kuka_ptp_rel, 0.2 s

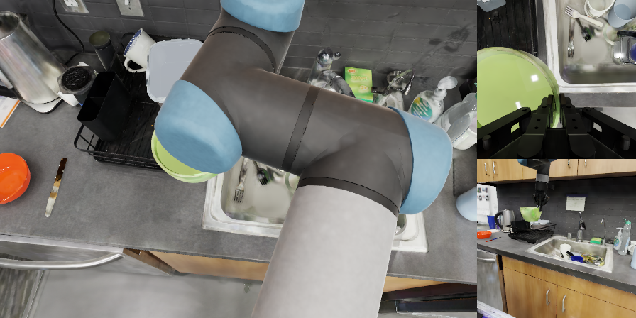R joints -202 -84 80 -84 -82 -13, 549 -41 286, 2 13 -99, -17 -98 -14, 8. Camera 285 -57 753, 45 0 -89, 0 -100 0

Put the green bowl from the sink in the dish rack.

PTP_REL {A1 0.29, A2 0.27, A3 -0.16, A4 -0.13, A5 0.01, A6 0.28}
GRIP(0.0)
